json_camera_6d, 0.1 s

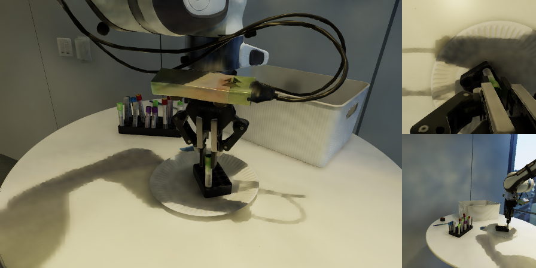R 14 47 501, -2 90 44, -95 -15 26, 17. Camera 346, 3 -90 -44
{"arm": {"position": [0.014, 0.047, 0.501], "rotation": [-0.298, 0.409, -0.863, -0.954, -0.151, 0.258], "gripper": 0.017}}

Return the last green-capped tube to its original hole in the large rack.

{"arm": {"position": [0.017, 0.045, 0.502], "rotation": [-0.296, 0.408, -0.864, -0.955, -0.149, 0.256], "gripper": 0.000}}
